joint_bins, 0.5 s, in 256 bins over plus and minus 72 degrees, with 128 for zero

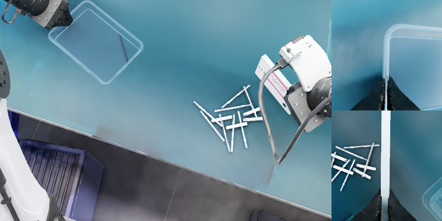R joints -1 97 71 -48 -16 -52, 365 -137 103, 27 27 -92, 79 -61 5, 7. L joints 30 130 98 -56 23 48, 412 340 17, 22 -33 -92, -36 -90 24, 4. Camera 97 7 699, 27 10 -96, 33 -94 0

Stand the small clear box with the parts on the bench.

128 128 128 128 128 128 0 127 117 121 131 128 122 0
